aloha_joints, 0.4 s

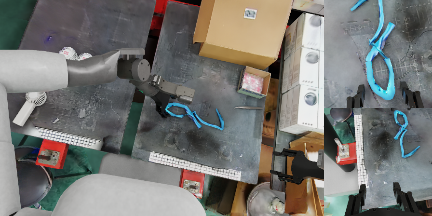R joints 83 108 -104 -96 47 -20 80, 228 -377 161, 9 76 -64, 99 -12 0, 48. L joints -84 27 109 -91 -54 29 -33, 375 -53 39, -7 -52 -85, -99 13 0, 61. Camera 133 10 867, 27 -4 -96, 17 -98 9
[-1.457, 0.473, 1.904, -1.585, -0.945, 0.507, -0.576, 0.84, 1.445, 1.881, -1.823, -1.674, 0.816, -0.349, 1.390, 0.66]

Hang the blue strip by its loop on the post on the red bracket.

[-1.421, 0.457, 1.921, -1.552, -0.927, 0.476, -0.563, 0.78, 1.445, 1.881, -1.823, -1.674, 0.817, -0.349, 1.390, 0.66]
